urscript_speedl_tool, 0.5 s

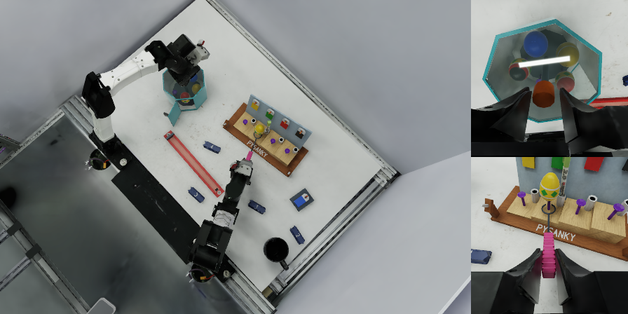R 43 1396 296, 35 21 91, 93 -2 -35, 17. L -208 1336 618, 25 95 18, 60 0 -80, 45. Camera 1487, 0 98 22, 100 0 0

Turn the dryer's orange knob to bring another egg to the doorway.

speedl(in_tool([0.001, 0.000, 0.000, 0.00, 0.00, 0.00]), a=5) # right
rq_move(255) # right
speedl(in_tool([-0.001, 0.000, 0.000, 0.00, 0.01, 0.00]), a=5) # left
rq_move(125) # left
